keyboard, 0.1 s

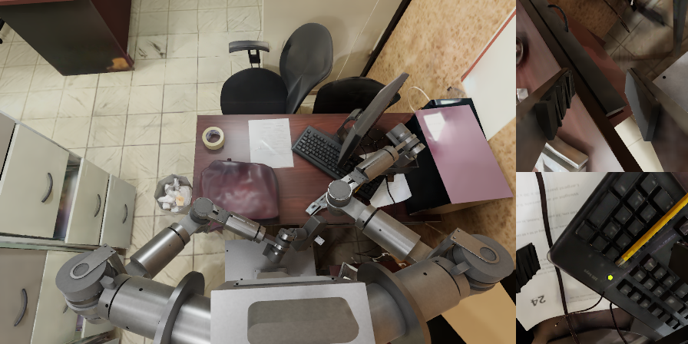R 552 1160 373, -1 100 1, -100 -1 -7, 96. L 279 1217 117, 62 78 9, -54 51 -67, 39. Camera 1259, -1 95 32, 100 1 0

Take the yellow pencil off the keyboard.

R> a4 f1 w1 e5
